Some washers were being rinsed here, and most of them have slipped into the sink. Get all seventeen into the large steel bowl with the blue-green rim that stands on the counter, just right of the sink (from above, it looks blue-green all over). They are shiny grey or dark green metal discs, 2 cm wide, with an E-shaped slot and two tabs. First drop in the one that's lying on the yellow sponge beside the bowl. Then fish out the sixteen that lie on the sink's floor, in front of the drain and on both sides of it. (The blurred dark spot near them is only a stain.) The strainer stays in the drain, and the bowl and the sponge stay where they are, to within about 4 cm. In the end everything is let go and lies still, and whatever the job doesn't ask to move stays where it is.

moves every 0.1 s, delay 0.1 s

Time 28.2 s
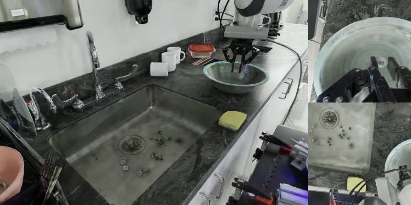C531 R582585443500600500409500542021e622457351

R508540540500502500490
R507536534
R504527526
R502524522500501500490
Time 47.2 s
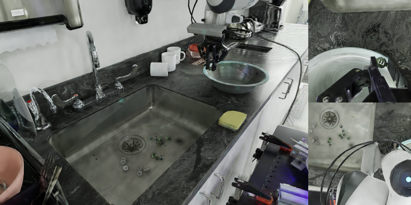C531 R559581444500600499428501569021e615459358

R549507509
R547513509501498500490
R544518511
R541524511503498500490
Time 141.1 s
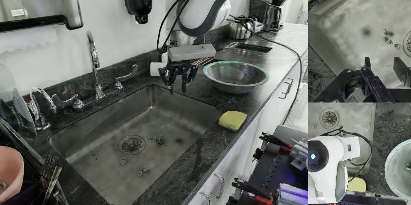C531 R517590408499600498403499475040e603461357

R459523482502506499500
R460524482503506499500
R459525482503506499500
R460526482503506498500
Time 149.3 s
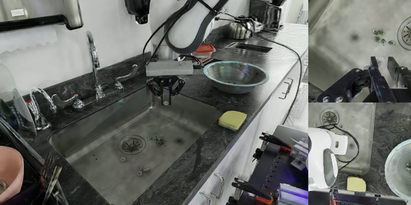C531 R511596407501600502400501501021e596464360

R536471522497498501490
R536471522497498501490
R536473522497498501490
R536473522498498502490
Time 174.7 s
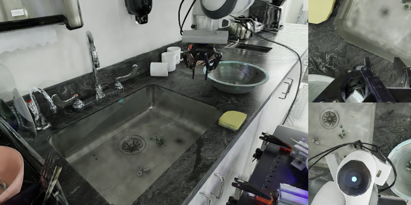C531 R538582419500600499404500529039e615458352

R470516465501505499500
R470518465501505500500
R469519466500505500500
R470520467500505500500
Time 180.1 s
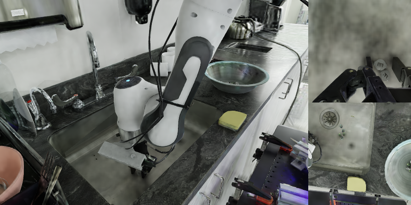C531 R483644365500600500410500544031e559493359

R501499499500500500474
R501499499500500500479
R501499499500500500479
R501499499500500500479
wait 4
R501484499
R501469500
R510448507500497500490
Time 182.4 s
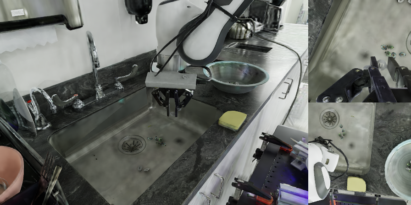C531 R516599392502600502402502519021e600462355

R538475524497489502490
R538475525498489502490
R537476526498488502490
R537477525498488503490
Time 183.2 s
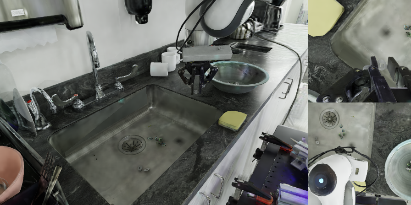C531 R536588408503600502400503501021e615458350

R537482527498488503490
R537483527498488502490
R537485528499488502490
R538486529499487502490
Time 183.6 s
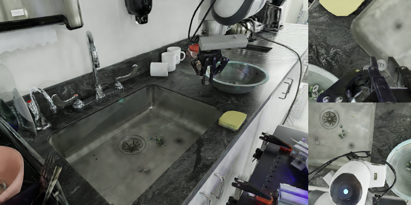C531 R547583416502600500400502492021e622457348

R539488530500487502490
R540490531500487502490
R540492532500487502490
R539495532500487502490
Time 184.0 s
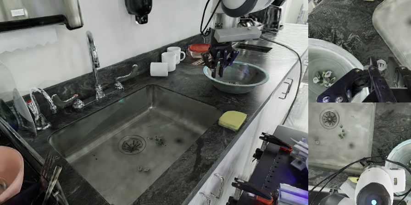C531 R560580426501600499402501481021e626457347

R539497532500487501490
R539500532501487501490
R538503533501487501490
R537508533501487501490
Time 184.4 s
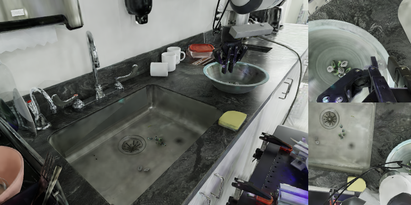C531 R570580434501600499404501472021e627457348

R535513535501487501490
R532522535501487501490
R530529537502487501490
R524534534502487501490
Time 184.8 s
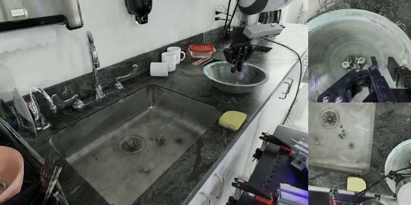C531 R583584441501600498408500461021e627457351

R519535530502488501490
R513532526501490501490
R506523521501493502490
R503519519502494502490
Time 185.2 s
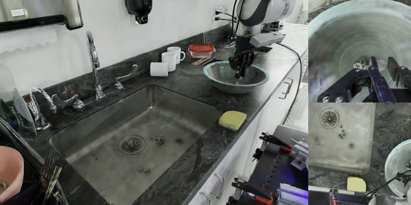C531 R588592445502600498411501454021e623458357

R501516518502495502490
R501515517502495503490
R501514516502496503490
R502513516502496503490
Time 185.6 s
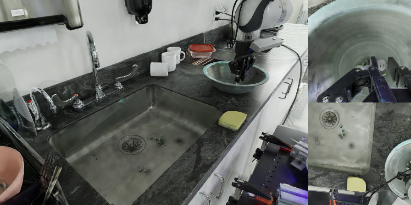C531 R589597446502600498413501450021e620459361

R502512516502497502490
R502512516502497502490
R502512516502497502490
R501509516502497503490
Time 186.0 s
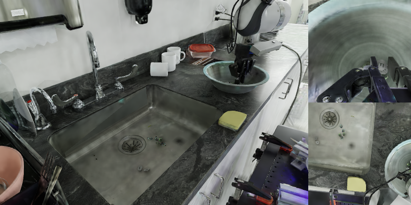C531 R590600447502600498414501449021e618459363

R501506515502497503490
R501503515502498503490
R501502515503498502490
R500502514503499502490
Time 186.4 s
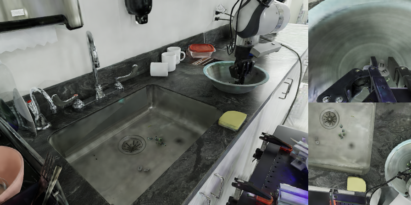C531 R590601447502600497415500448021e617460364

R500502514503499502490
R501502511
R501502508
R500501505
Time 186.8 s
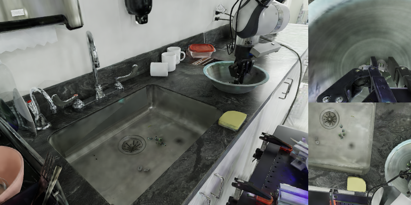C531 R590602450501600500415500447021e616460365

hold
hold
hold
R499499498
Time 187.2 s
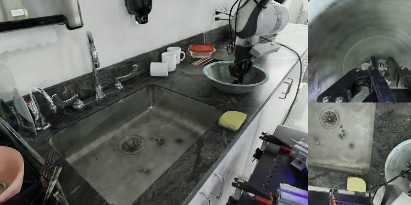C531 R590602451500600500415500447021e616460366

R499499498
R499499498
R499499498
R499499498
R499499498
R499499498
R499499498
R499499498
R499499498
R499499498
R499499498
R500499498
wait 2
R500494499500500500519
R500490499500500500519
R493468494499497500519
R487448487499495500511
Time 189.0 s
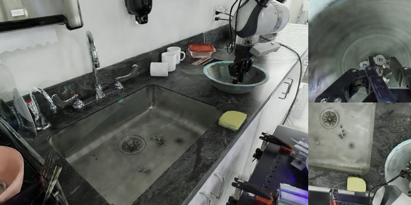C531 R589601451500600501415500447033e617460364

R479443482499493499500
R475446479500492499500
R472459476500492498500
R471472474500492498500
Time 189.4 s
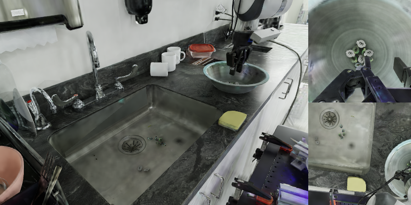C531 R582586446498600500420498440040e624458355

R470484472500492497500
R469491471500492497500
R469496471500492496500
R469498472500492497500
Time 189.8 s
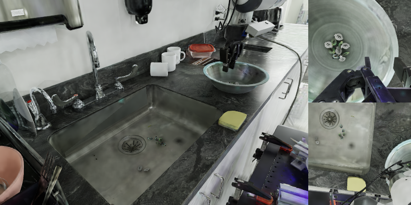C531 R571580437497600499426498433040e627457349

R468501472500492497500
R468503472500493497500
R467506472500493497500
R465507473500493498500
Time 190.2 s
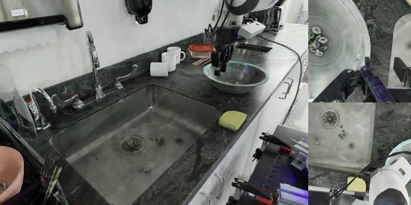C531 R559580427499600500434499425040e626457348

R464510473500493498500
R463513475500493499500
R461516476500493499500
R460519477500493499500
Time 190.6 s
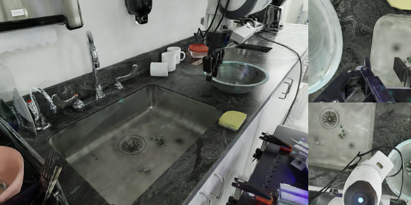C531 R550581419500600500441500420040e625457348

R459521477500493499500
R458522478500493500500
R457523479500494500500
R457523480499494499500
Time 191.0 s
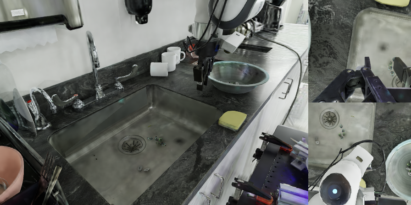C531 R540586410500600500449500414040e620457349

R456524480499494499500
R455525481499493499500
R454526481500493499500
R455528480500493499500
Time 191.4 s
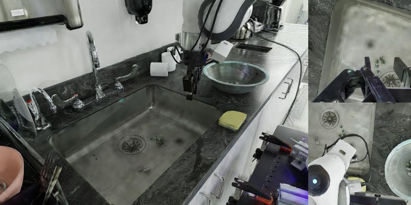C531 R529590402500600500456500410040e613458351

R455529480499493499500
R455530480499493499500
R455531480499493500500
R455532480499494500500
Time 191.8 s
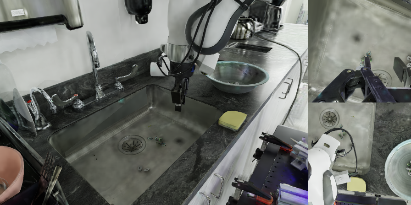C531 R519596394500600500465500406040e604460354

R456533479499494499500
R456534479499493499500
R456535480500493499500
R456536481500493499500
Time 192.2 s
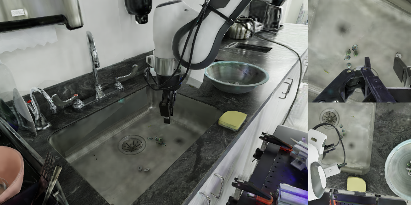C531 R507604385500600499474499403040e593464356

R457538482501492499500
R458540483501492499500
R459542483501492499500
R460543484501492499500
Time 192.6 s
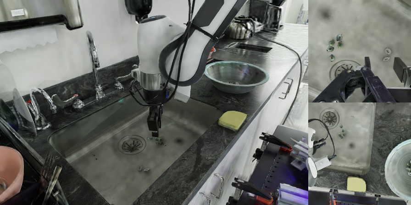C531 R498610379500600499482499402040e584469357

R462546485501492499500
R463548486501492499500
R468552489501492500500
R472553492501492500500
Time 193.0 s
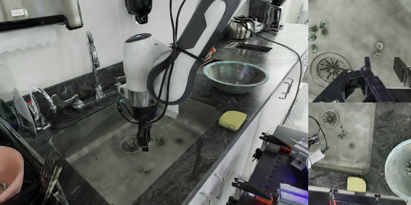C531 R489620372500600499490499400040e574476358

R479544497501494500500
R485541501501496499500
R489537503501497500500
R492534504
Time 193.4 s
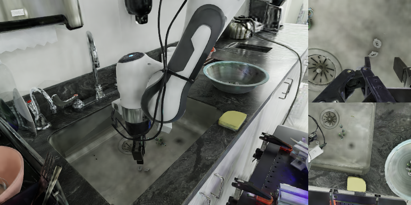C531 R485630370500600498495498400040e567483359

R493532505
R494529505
R494525506
R495523506
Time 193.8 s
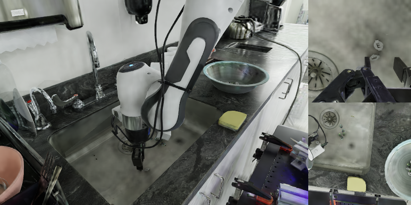C531 R485636369500600498496498400040e563487360

R495520506
R496520506
R496521506
R496521507
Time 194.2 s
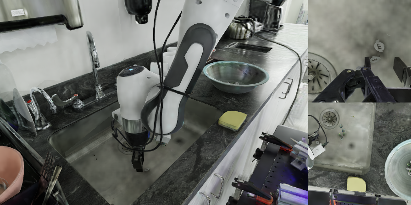C531 R484639369500600498496498400040e562489361

R497519507
R497516506
R497514506
R496512506
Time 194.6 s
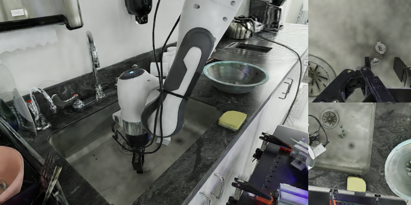C531 R484641369500600498496498400040e561490361

R496512506
R497511505
R498509503
R499505501
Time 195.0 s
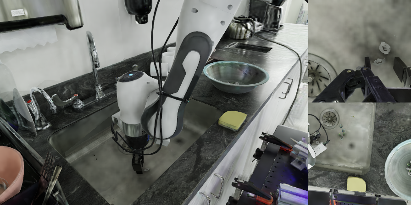C531 R484643371500600499497499400040e560492361

hold
hold
R500497500
R501497500
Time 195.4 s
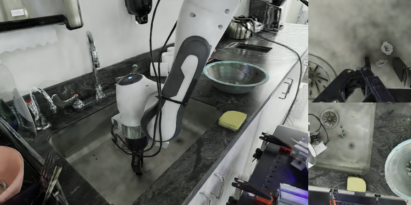C531 R483644371500600499497499400040e559493361

R502498500
R502498500
R502498500
R502498500
R502498500
R502498500
R502498500
R502498500
R502498500
R502498500
R502498500
R503499500
R502499499
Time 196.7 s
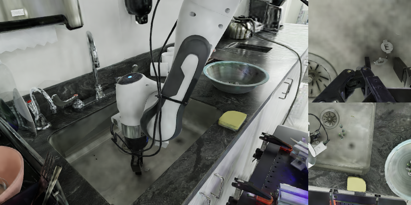C531 R483644371500600500497500400040e559493361

R502500500
hold
hold
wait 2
R500500500500500499460
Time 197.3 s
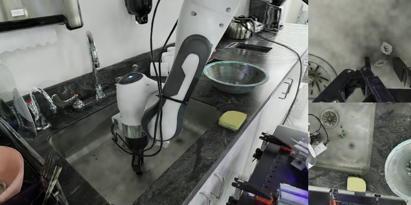C531 R483644371500600500497500400040e559493361

R500500500500500499460
R500500500500500499463
R499500500500500500473
R498500500500500500479
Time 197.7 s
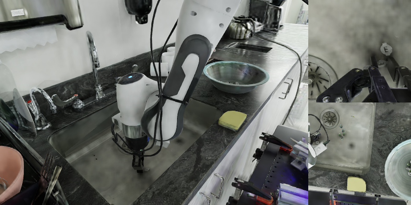C531 R484644371500600500497500400021e559492361

R498500500500500500479
R498500500500500500479
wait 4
R500486499
R500471499
R508450506500501500490
R516433512500502500490
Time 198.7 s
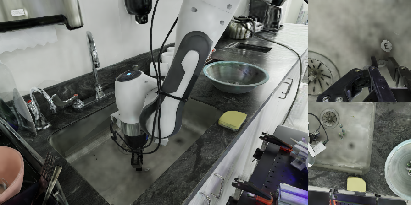C531 R483639372501600500497500400021e563489361

R532428520499503500490
R544428527499504500490
R554435531498504501490
R559440533497503501490
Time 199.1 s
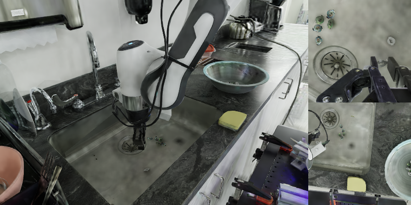C531 R488621379501600502493502400021e572478360

R562446533497502501490
R562449533497502501490
R555457528497502501490
R548464523497502502490
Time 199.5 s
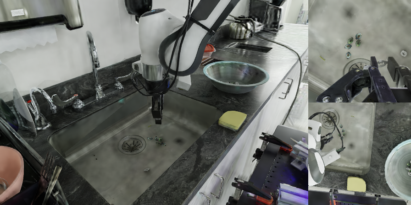C531 R505603394502600502488502401021e590467359

R541471520497502502490
R538475519497501502490
R537477521498501502490
R536478522498502502490
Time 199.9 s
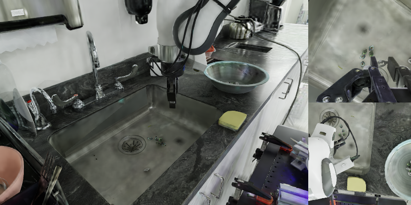C531 R515596401503600502485502401021e600462357

R536478523498502503490
R536478523497502503490
R536479523497502503490
R536480524497502503490
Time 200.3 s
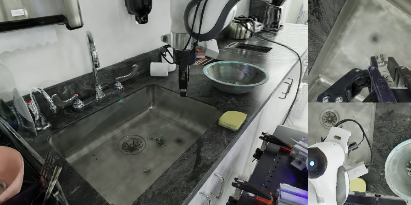C531 R527589411503600502480502402021e608459355

R536482524498502503490
R535484524498502503490
R535485524498501503490
R535486525498501503490
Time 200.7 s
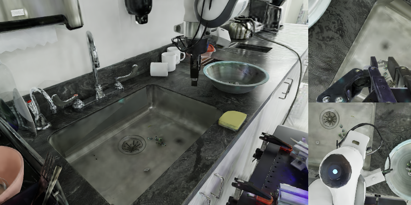C531 R537584419503600501476502403021e614458353

R536488526499501503490
R536489527499501503490
R536492527499501503490
R536493528499501502490
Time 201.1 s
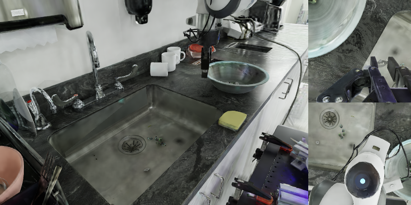C531 R548581428502600500472501404021e618458352

R537496529500501502490
R537498530
R536500531500500502490
R536503532500500502490
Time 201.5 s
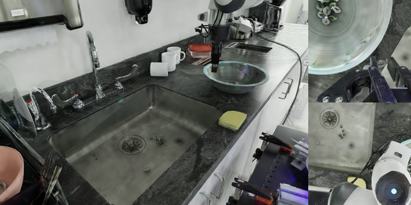C531 R559579437502600500469500405021e620458353

R535506533500501501490
R534510535
R532516536501501501490
R530521538
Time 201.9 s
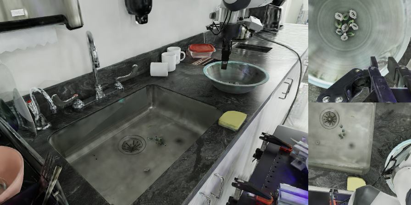C531 R572580446501600498465499407021e621458355

R528528539502501501490
R526532539
R521536535501501502490
R516535531
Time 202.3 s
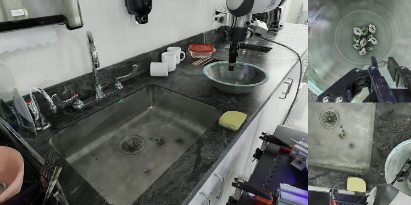C531 R582587454502600499462500408021e619459361

R511532527501501502490
R504523522
R502520520502500503490
R500518518502499503490
